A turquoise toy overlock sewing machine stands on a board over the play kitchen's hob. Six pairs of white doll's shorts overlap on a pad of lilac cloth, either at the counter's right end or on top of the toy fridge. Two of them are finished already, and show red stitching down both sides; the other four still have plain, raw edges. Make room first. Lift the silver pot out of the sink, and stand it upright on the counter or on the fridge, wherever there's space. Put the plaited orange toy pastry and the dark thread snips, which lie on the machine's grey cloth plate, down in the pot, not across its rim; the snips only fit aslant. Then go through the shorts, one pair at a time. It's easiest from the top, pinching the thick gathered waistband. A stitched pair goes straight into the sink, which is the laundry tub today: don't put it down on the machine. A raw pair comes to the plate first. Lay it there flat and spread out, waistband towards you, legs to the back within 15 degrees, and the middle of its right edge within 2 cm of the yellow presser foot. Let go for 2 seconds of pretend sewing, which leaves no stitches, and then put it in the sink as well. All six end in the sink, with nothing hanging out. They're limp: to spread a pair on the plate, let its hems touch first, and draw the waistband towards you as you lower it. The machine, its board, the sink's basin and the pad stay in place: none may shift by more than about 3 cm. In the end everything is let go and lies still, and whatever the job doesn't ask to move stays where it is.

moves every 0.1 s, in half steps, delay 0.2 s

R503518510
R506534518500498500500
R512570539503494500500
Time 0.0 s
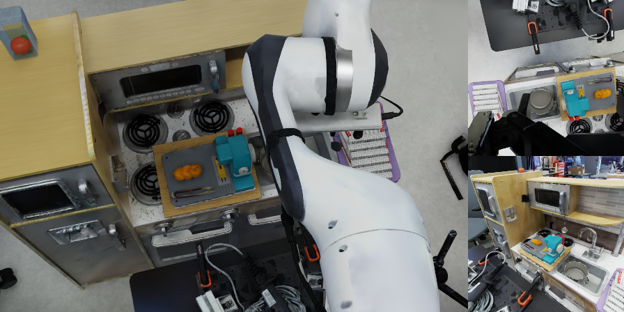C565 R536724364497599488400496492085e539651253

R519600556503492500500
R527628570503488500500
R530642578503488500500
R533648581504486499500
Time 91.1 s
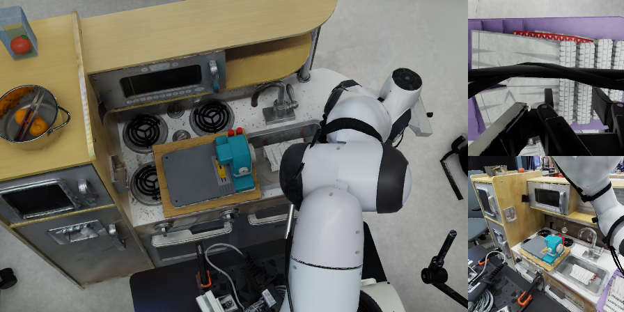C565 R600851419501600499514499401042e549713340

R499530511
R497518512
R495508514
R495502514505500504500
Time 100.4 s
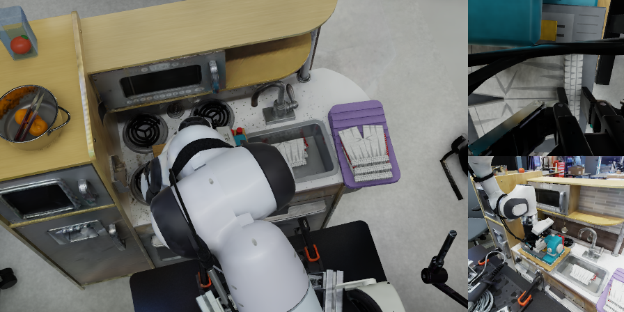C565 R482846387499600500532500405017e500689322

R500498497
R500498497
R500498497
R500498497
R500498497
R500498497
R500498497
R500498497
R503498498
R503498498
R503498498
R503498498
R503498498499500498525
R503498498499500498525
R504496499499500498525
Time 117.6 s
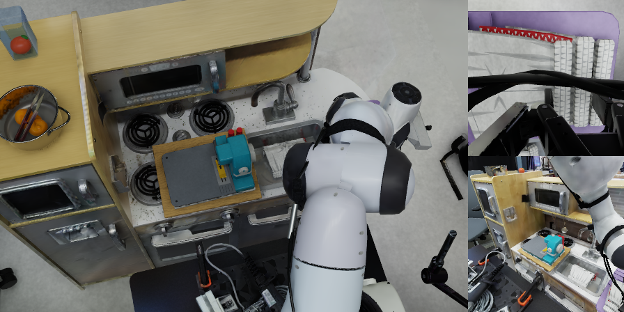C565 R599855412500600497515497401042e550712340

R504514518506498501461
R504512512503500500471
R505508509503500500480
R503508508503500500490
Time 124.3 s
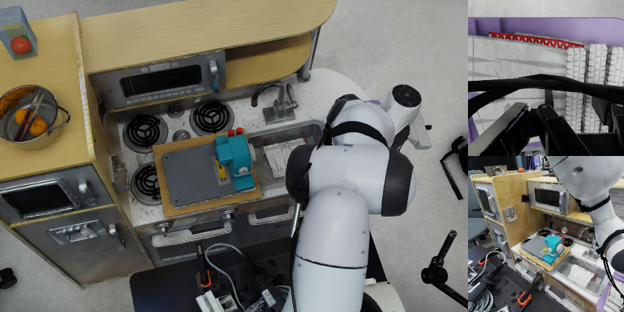C565 R600857414500600501516501401042e552715340

R500500497498500501460
R500500497498500501460
R500500497497500500461
R496502495497500500471
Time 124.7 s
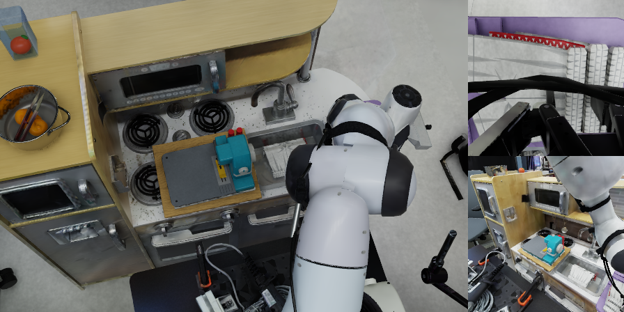C565 R601857414500600501516501401029e552715340

R496502495497500500481
R496502495497500500483
R496502495497500500483
R496502495497500500483
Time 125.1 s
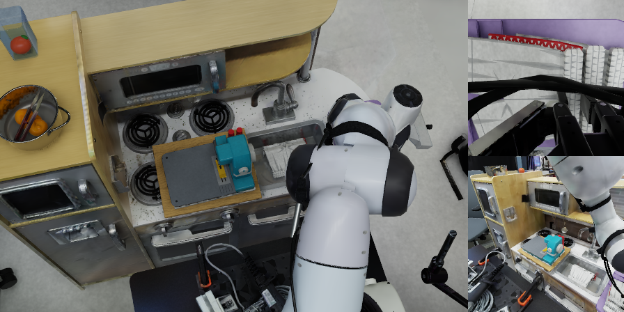C565 R601857414500600501516501401017e552715340

R496502495
R496502495
R496502495
R497482492
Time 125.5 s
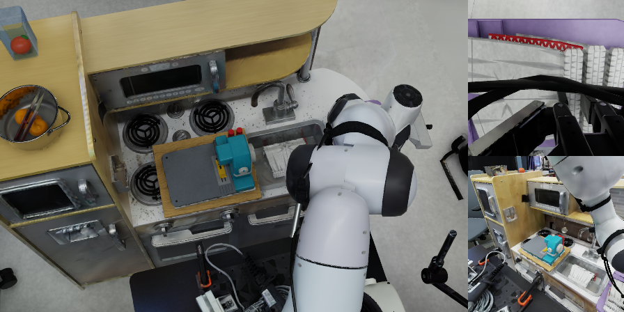C565 R601857414500600501516501401017e552714340

R499460488
R500416480
R503372475
R501328466
R495302458
R460302455
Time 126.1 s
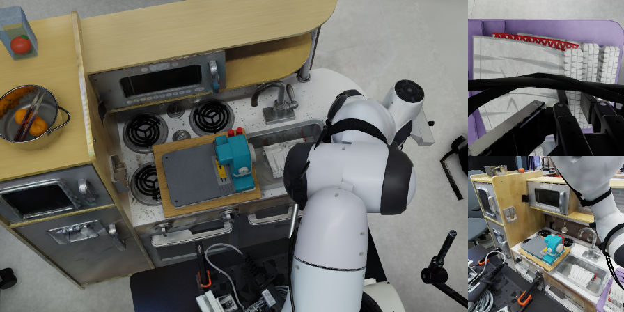C565 R601847414501600500517500401017e550707338

R426314456500498503490
R383346464
R355372471500498500490
R344392475
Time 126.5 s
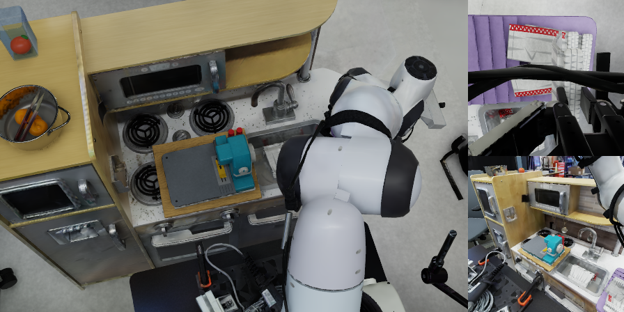C565 R595822413499600501518501402017e544690331

R343400478
R350400480500500497490
R357398482
R360400482502500499490
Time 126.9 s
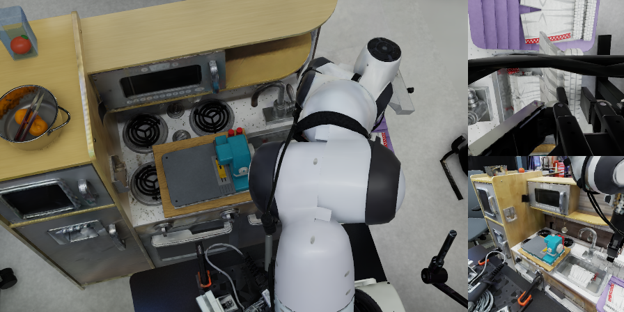C565 R570810414500600500520501402017e533678323

R360402482
R359414478503500500490
R358424474
R361440464
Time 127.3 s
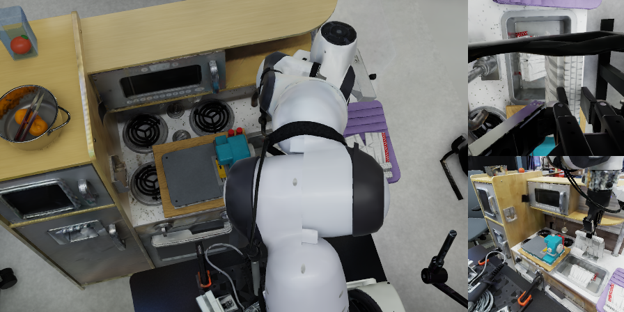C565 R546798414499600501522501402017e526671315

R364450459502500499490
R365464453
R365472450
R365476450504500499490
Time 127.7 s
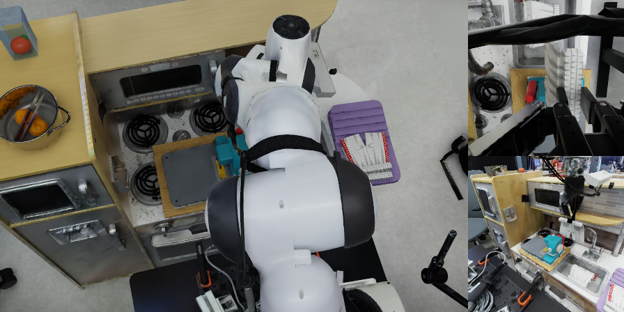C565 R523792411500600501524501403017e521666308

R365478450
R365478453506500501490
R364478456507500499490
R365478460508500501490
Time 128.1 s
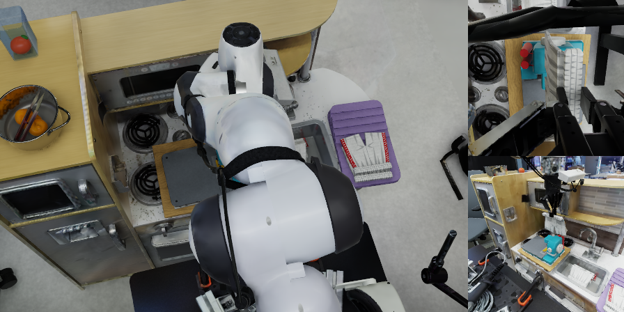C565 R500791404500600500525500403017e516665304

R365480463508500501490
R371494471510500500490
R378508481511500501490
R426542509516498501490
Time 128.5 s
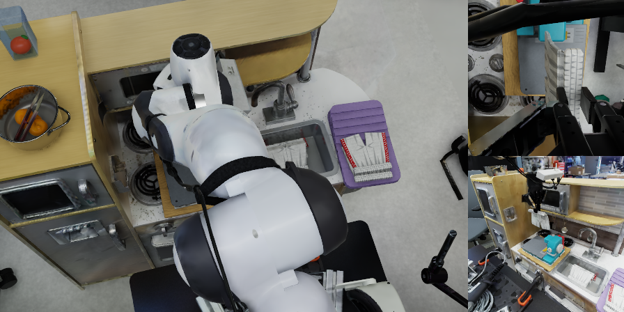C565 R478791397499600500527500404017e511665301

R470576536521496501490
R511604557521496501490
R529616563522496503490
R534618563521494504490
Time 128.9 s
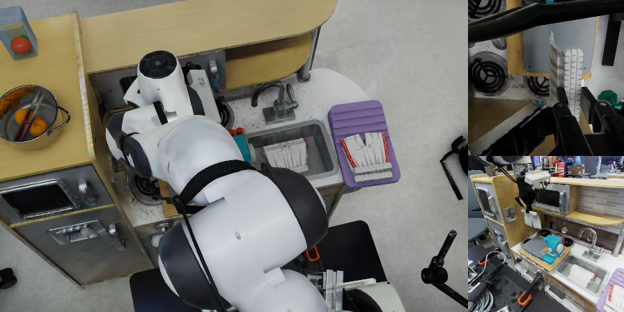C565 R468799398499600507529507404017e506668303

R529614561522492506490
R526598530511494504490
R524582502500496503490
R520562474491498502490
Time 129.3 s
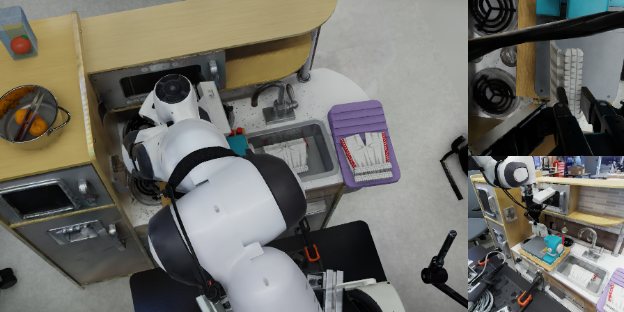C565 R474818404499599514532514406017e502676311

R516548462486498501490
R517544454483498501490
R518546445480500500490
R518544451486500501490
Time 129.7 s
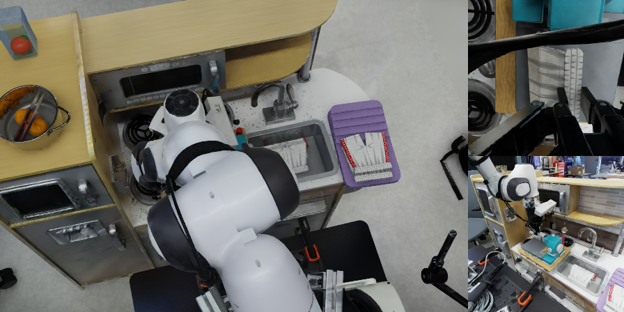C565 R478829398501600507533506406017e500682316

R517542456492500503490
R515542463
R514542469
R511538479
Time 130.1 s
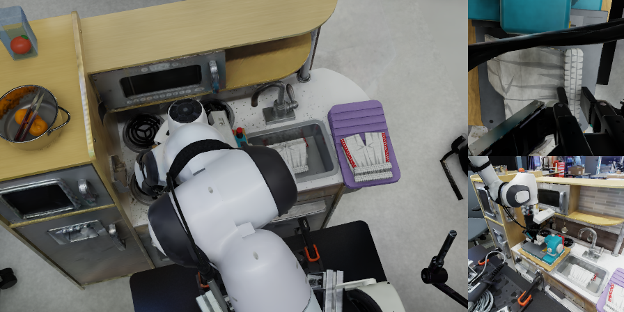C565 R480837390502600499532498405017e500684318

R510536487504500505490
R505528496505500504490
R504524505505500504490
R500512510506500505490
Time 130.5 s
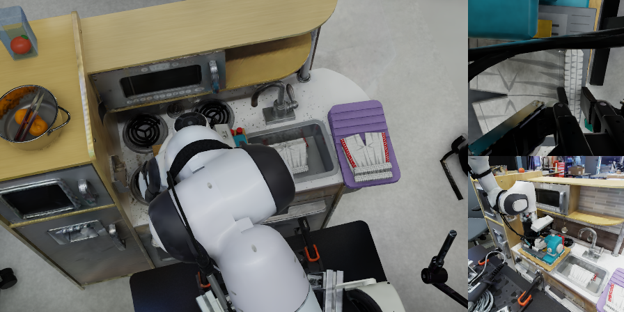C565 R482844385502600497532497405017e500687320

R497504512506500505490
R497498512506500505490
R497498512506500505490
R497498512505500504490
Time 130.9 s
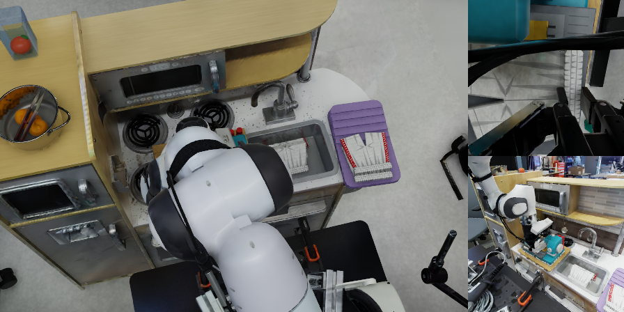C565 R482846385502600498532497405017e499688321

R499498511505500504490
R500498510
R501498507
hold
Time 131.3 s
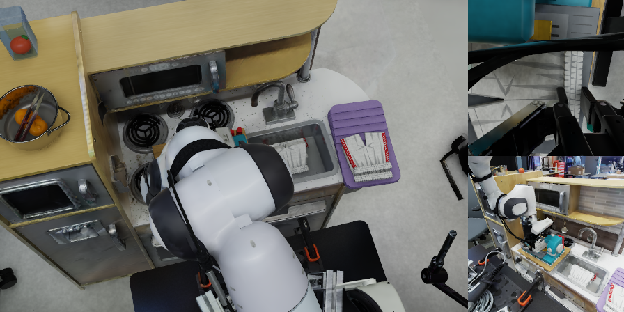C565 R482846386501600500532499405017e500688321

hold
hold
hold
R500498497500500500525
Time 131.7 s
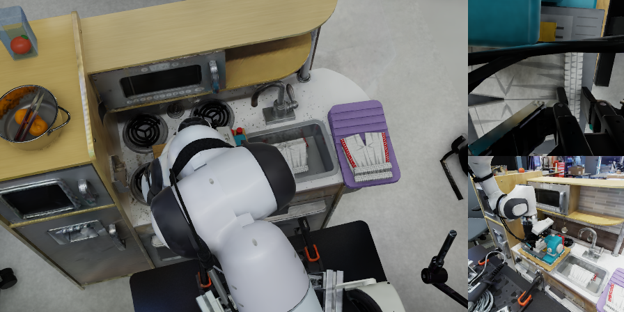C565 R482846387500600500532500405017e500689322

R500498497500500500525
R500498497500500500525
R499498498500500500516
R496488498500500500507
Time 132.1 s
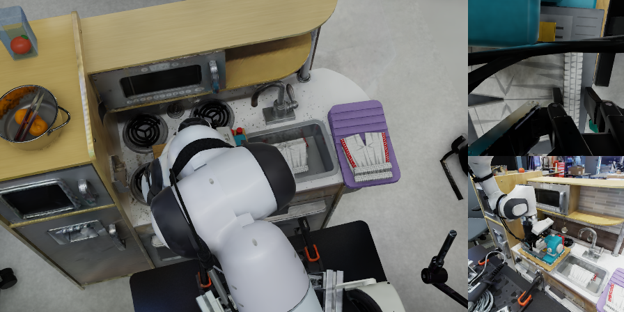C565 R482846386500600500532500405035e500689322

R493478498
R490470497
R489462499
R491466495
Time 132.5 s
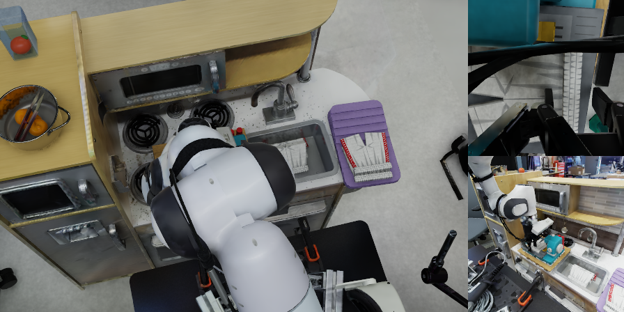C565 R482845387500600501533501405042e500688321

R495472491
R500480487
R503484488
R504486489
